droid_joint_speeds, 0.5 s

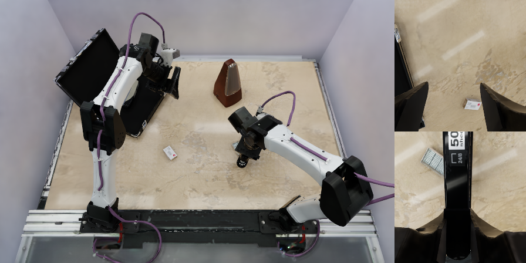R joints 36 80 58 -55 18 62, 225 -168 94, 34 -14 -93, -45 -89 -3, 25. L joints -16 128 126 -65 23 6, 453 117 143, 22 -46 -86, -48 -82 32, 72. Camera -157 6 955, 48 0 -88, 0 -100 0

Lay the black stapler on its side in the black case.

[0.06, 0.12, -0.04, 0.56, -0.15, 0.15, 1.00, 0.00, 0.00, 0.00, -0.01, 0.00, -0.01, 0.17]
